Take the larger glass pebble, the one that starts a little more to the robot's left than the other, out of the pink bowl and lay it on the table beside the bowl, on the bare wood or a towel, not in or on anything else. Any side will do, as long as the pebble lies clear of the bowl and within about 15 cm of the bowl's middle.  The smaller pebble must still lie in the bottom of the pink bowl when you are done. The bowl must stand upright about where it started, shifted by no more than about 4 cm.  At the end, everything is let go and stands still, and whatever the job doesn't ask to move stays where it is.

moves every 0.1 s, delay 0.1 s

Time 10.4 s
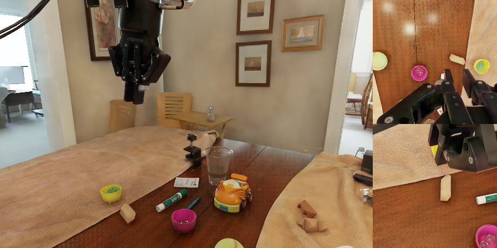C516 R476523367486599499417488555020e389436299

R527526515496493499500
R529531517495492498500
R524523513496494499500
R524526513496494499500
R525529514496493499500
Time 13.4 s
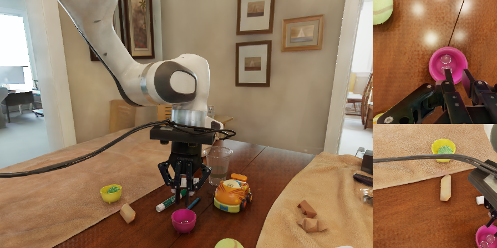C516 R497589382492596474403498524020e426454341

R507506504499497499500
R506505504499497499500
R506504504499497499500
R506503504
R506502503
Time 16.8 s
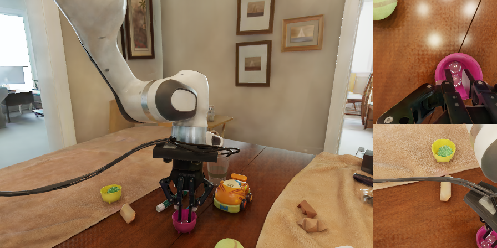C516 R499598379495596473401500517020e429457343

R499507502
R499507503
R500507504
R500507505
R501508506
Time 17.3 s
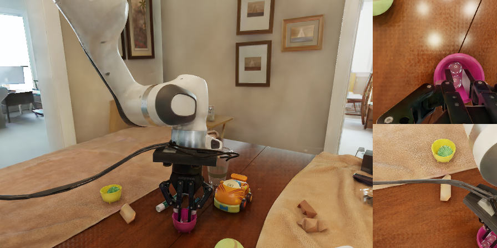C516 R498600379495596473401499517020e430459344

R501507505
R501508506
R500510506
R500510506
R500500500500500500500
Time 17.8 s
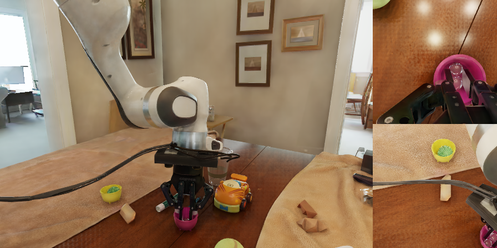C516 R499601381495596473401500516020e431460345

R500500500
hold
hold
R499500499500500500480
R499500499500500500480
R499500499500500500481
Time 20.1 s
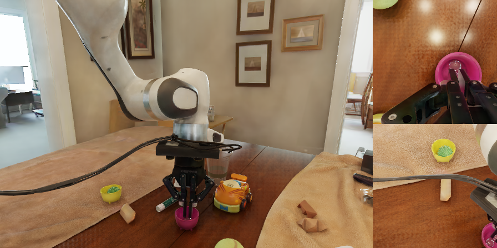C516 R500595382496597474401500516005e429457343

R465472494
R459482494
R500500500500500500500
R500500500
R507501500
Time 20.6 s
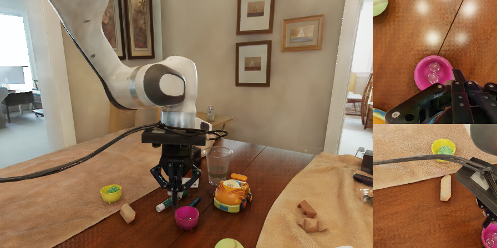C516 R493590382496596474401500514000e424452340

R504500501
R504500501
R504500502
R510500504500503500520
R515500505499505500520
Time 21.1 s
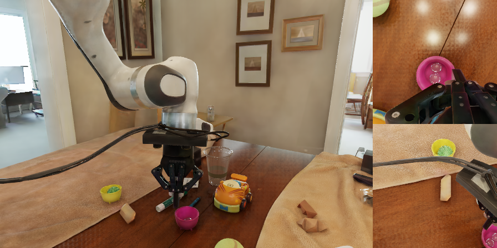C516 R493590382496597474401500514000e424452340

R515500506499505500517
R515501506499506501508
R513501506498507501500
R511500505498508502500
R510500506498508502500
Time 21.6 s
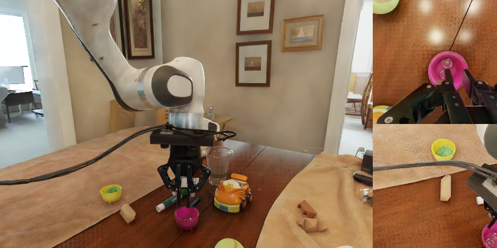C516 R498590383497597474401501516020e426454341

R508499505498508502500
R507500505498508502500
R506502505499508502500
R504501504499507502500
R502501503499506502500
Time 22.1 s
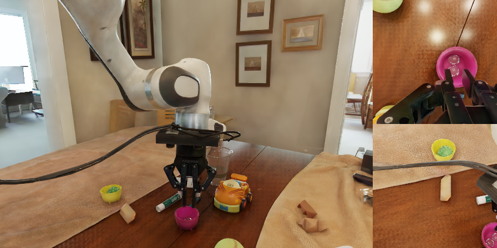C516 R501591384496596474402502521020e428456343

R500499503499505503500
R499498503499504503500
R499498503499504502500
R499498502499504502500
R499498502499503502500
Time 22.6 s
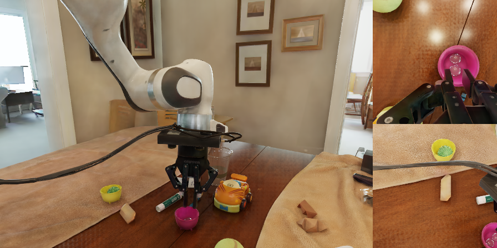C516 R502591384495596474403501523020e429457343

hold
hold
hold
hold
hold
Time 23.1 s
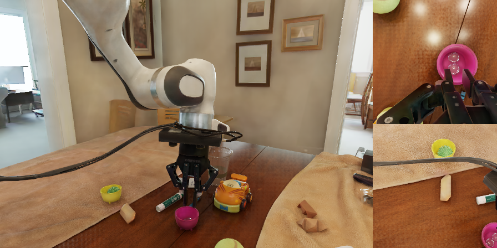C516 R502591385493596473403500525020e429458344

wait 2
R499501497
R498502495
R498502493
R496504492
R495506491
R495506491
R496507492501500499500
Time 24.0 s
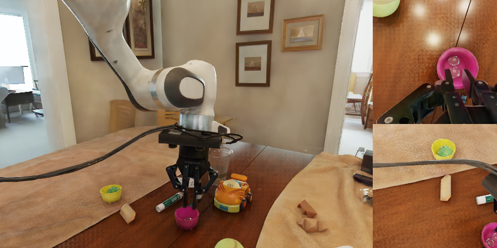C516 R501592383492596472403499526020e430458344

R497508493
R498508494
R499510496
R499511496
R500511497
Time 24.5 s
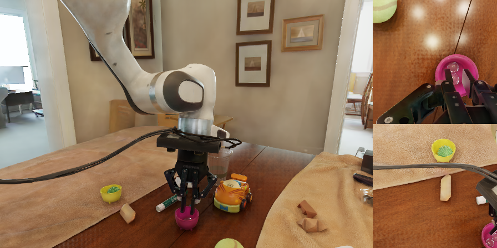C516 R500594381491595472404499526020e430458344

R500512498
R501512500
R501511500
R501511502
R502511504
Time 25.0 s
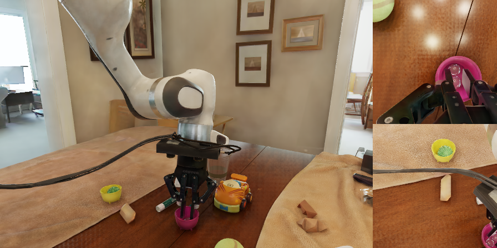C516 R500596381491595472404499526020e431459345

R502509505
R502510506
R503510508
R503509509
R503510510
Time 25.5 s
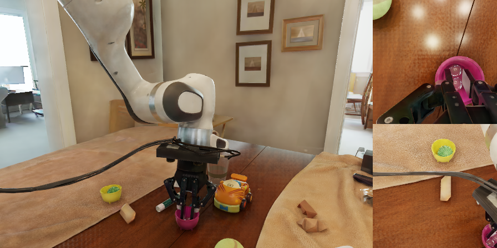C516 R500599381491595471404499526020e432461345

R503511512
R503510511
R503511512
R503511512
R503511512
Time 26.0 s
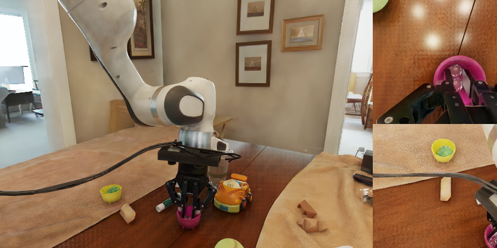C516 R501601382491595471404499526020e432462347

R502514512
R500500500500500500500
R500500500
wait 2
R500500501
R500499503
R500499503
R500500503
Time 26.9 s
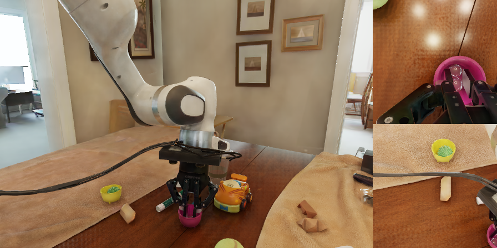C516 R502601383492596472404499526020e433463347

R500500502
R500501502
R499501502
R499501502
hold
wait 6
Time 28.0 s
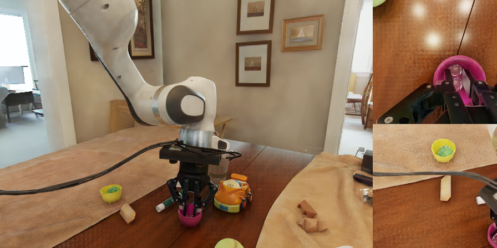C516 R502601383492596472404499526020e433463347

hold
R500500500500500500479
R500500500500500500479
R500500500500500500481
R500500500500500500481
R500500500500500500481
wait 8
R500493500
R500486500
R500486499
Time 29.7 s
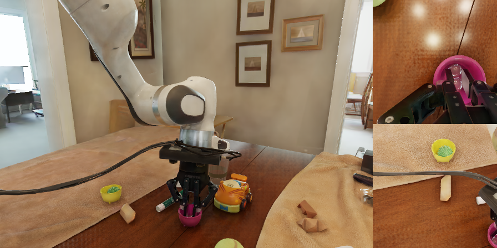C516 R502601384492595471404499526018e433463347

R500487499
R499490498
R498492498
R498493497
R498493497
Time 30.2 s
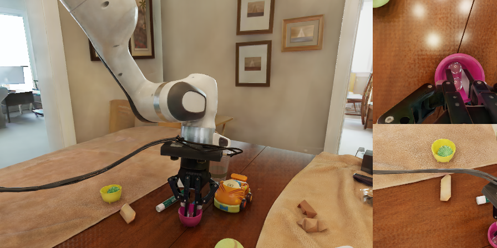C516 R502599384491595471404499527018e433463347

R498493497
R498495497
R497497497
R497499497
R498501497
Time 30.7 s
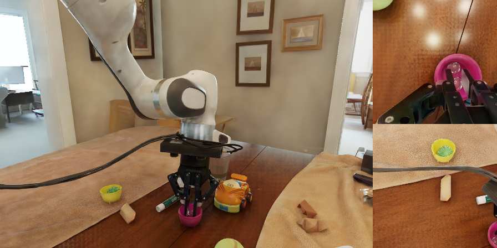C516 R502597384491596472404499527018e432462346

R499501498
hold
R502501501
R502501501
R503501501
R503501501
R503501501
R503501501
R503501501
R502501501
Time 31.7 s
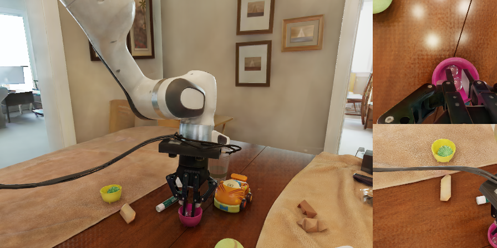C516 R501597383491595471404499527018e432461346

hold
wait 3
R501494500
R501487500
R497477499
R494469498
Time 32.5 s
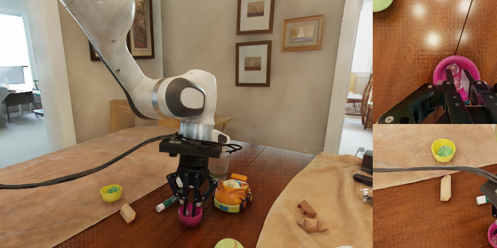C516 R502596384492596472404499526018e431460345

R482469495
R470472492
R460481490
R455488489
R454497489
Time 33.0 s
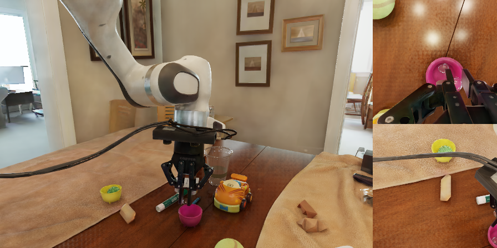C516 R497589384492596473403499525018e427455342

R456504490
R464513493
R472518495
R480516497
R488516498
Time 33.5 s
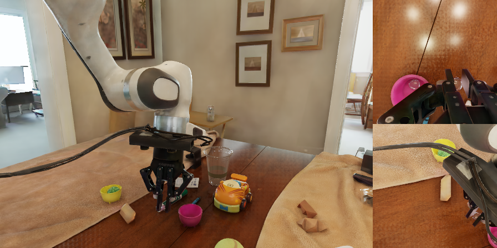C516 R486592381491596472403498525018e423452340

R493515500
R496515501
R497513502
R498513502
R498513503
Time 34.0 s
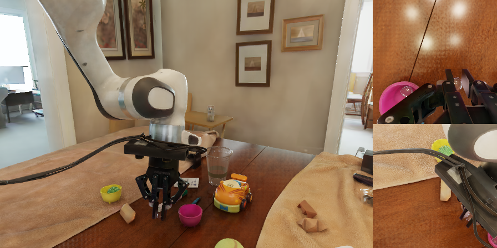C516 R483597380491596472403498524018e423453341

R498513503
R498513503
R498512503
R498509503
R499507503
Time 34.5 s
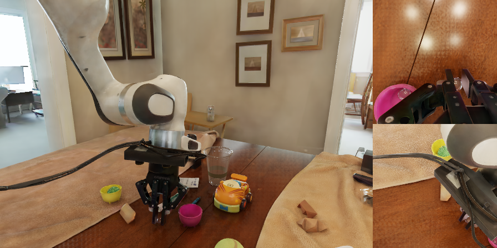C516 R483600380491596472403498524018e424454343

R499505503
R499504504
R499503504
R499503504
R499503503
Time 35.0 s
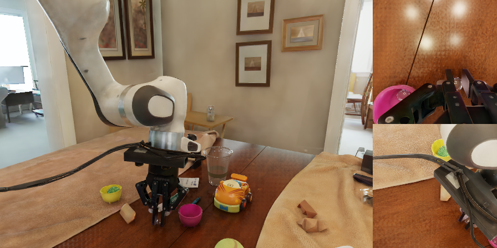C516 R483601380491596472403498525018e424454343

R500503502
R501502502
R502500501
R502500501
hold
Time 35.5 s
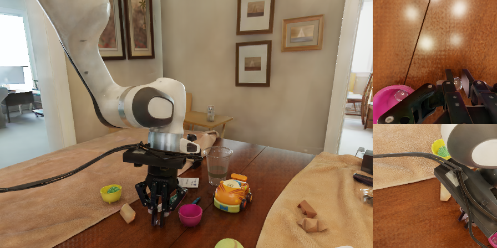C516 R482602380492596472404499526018e425455344

hold
hold
hold
R500498500500500500524
R500497500500500500524
R500490502500500500523
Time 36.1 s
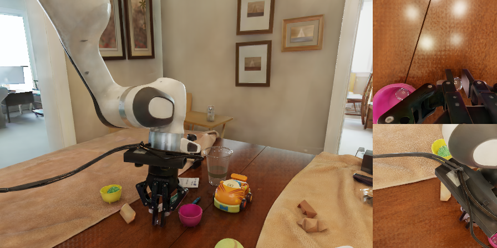C516 R483602381492596472404500526018e425455344

R500484504500500500514
R501470507500500500506
R500456509
R499448509
R498445509
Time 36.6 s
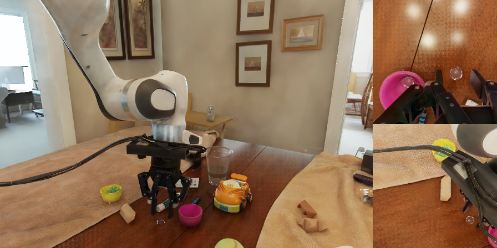C516 R485596384493596473403500526042e424454343

R496454506
R495463503
R494477500
R493487498
R493492497
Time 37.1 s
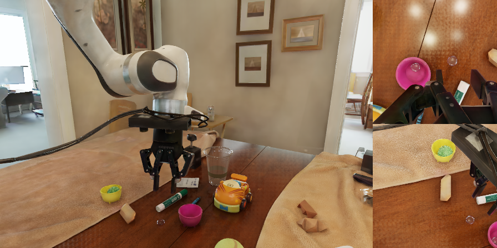C516 R486583388494596473403501526042e420450339

R493494496
R493494496
R494494498
R496495499
R497496499
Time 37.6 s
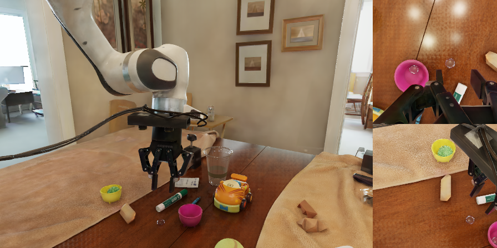C516 R485582387493596472403500526042e419449339

R498498499
hold
R498502499
R498502499
R498502500
hold
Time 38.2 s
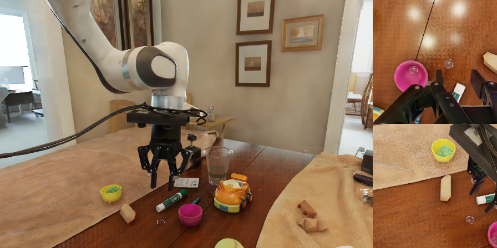C516 R484581387492596471403500526042e419449338

hold
hold
hold
hold
hold
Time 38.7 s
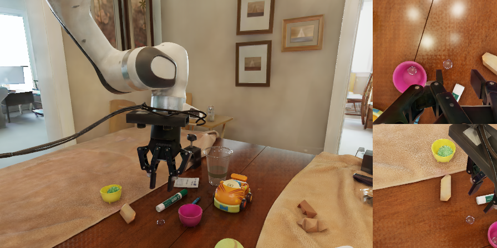C516 R484581387492596472404500527042e419449338

hold
hold
hold
hold
hold
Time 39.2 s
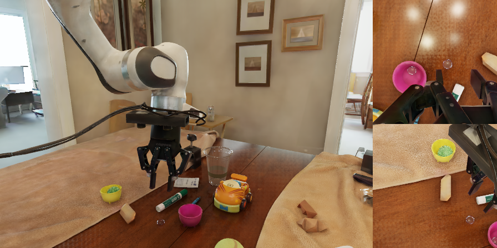C516 R484581387492596472404500527042e419449338

hold
hold
hold
hold
hold
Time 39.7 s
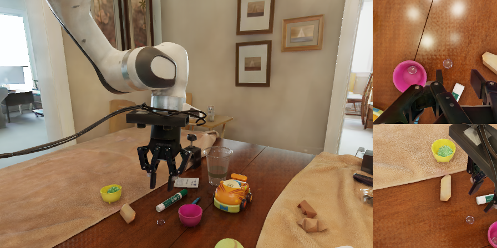C516 R484581387492596472404500527042e419449338

done
